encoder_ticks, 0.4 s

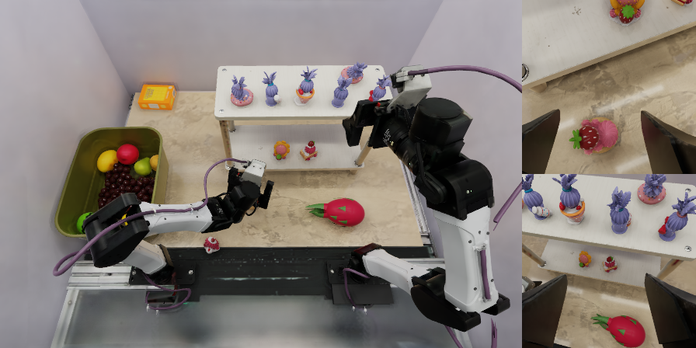R joints 21 60 103 -59 7 6, 243 -226 464, 93 23 -29, 23 -97 -6, 85. L joints -61 84 37 15 -36 -19, 259 23 107, 84 -32 -44, -36 -93 -1, 86. Camera -167 9 954, 49 -1 -87, -1 -100 1
2290,2733,3216,1378,2131,2113,85,1356,3004,2471,2221,1643,1836,86

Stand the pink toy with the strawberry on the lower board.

2044,2633,3089,1498,1751,2008,86,1326,2830,2225,2390,1679,1912,86
